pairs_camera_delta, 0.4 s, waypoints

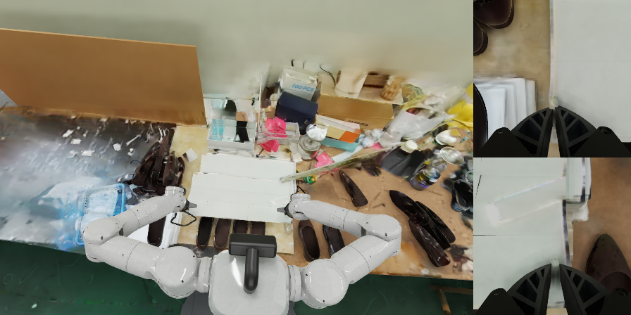R 276 296 1275, 1 33 94, 100 7 -3, 8. L -269 264 1293, 1 33 94, 100 7 -4, 8. Camera 1347, 1 -53 -84

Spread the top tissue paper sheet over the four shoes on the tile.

R: position x=-5 y=+17 z=-13 rotation rx=+0.1 ry=-0.3 rz=+0.0 grip=-8 | L: position x=-3 y=+16 z=-12 rotation rx=+0.3 ry=-0.1 rz=-0.1 grip=-8
